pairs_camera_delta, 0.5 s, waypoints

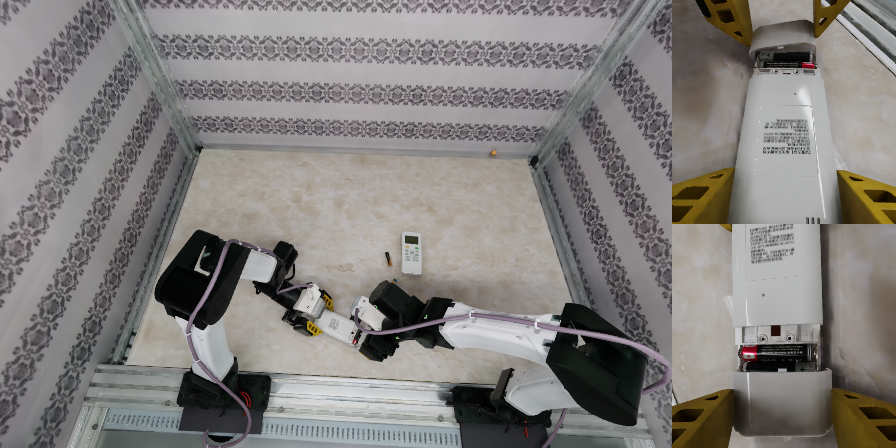R 81 268 827, -46 43 78, 44 -65 62, 52. L -30 238 868, 77 59 25, -43 76 -48, 53. Camera 872, -1 -53 -85

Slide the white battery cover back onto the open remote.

R: position x=-6 y=+5 z=+3 rotation rx=+5.5 ry=+0.7 rz=-0.5 grip=-15 | L: position x=-3 y=-1 z=+5 rotation rx=+0.5 ry=-1.9 rz=+0.6 grip=-15
